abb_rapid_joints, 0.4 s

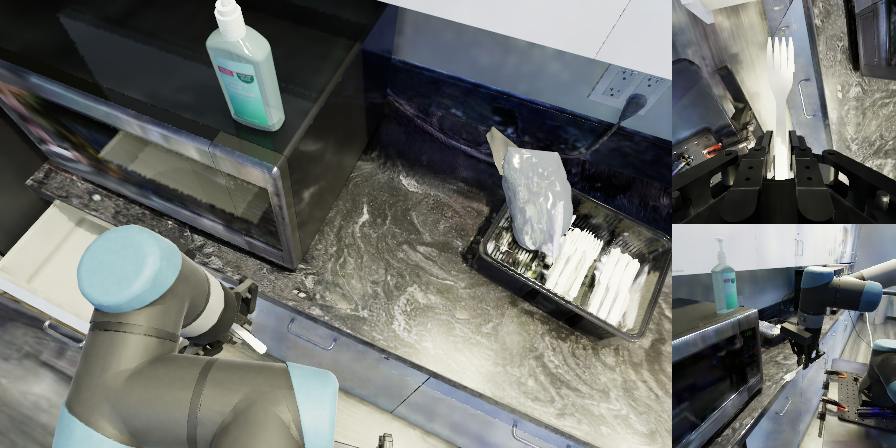R joints -172 -115 135 -116 -97 -58, 294 146 365, 11 -10 -99, 90 -41 14, 14. Camera 158 -32 984, 48 11 -87, 23 -97 0
MoveAbsJ [-172.2,-115.3,135.1,-115.6,-96.8,-57.6], vmax, fine, tool0;
g_MoveTo 13.9;

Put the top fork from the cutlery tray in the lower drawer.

MoveAbsJ [-157.7,-88.7,123.3,-130.8,-98.0,-48.4], vmax, fine, tool0;
g_MoveTo 0.0;
